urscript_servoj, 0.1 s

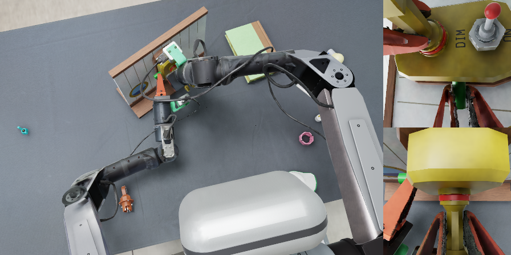R joints 37 168 -85 -34 -75 63, 554 4 195, 48 19 -85, 41 -91 2, 14. L joints -1 160 -86 146 73 -8, 573 68 166, 97 -15 19, 21 9 -97, 11. Camera 164 69 1029, 26 -7 -96, -25 -97 0
servoj([0.6428, 2.9280, -1.4864, -0.5944, -1.3033, 1.0914]) # right
rq_move(215) # right
servoj([-0.0120, 2.7913, -1.5013, 2.5512, 1.2749, -0.1402]) # left
rq_move(224) # left

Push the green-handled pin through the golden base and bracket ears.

rq_move(255) # right
rq_move(255) # left
